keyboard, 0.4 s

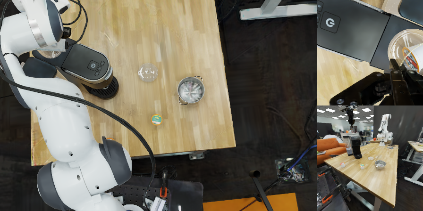R -348 1056 458, -4 100 0, -100 -4 6, 4. Camera 1471, 0 98 21, 100 0 0

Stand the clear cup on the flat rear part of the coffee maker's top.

> f21 x4
